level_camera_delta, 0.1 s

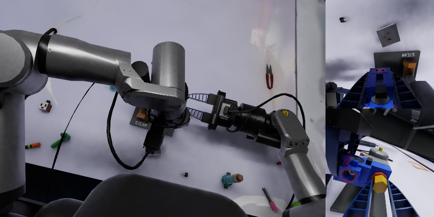R 74 650 279, -95 0 30, 28 -34 90, 29. L 13 650 210, 0 100 -1, -95 0 32, 44. Camera 776, 0 93 37, 100 0 0

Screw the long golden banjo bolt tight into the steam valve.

R498499500454500515471 L500500500500500500456
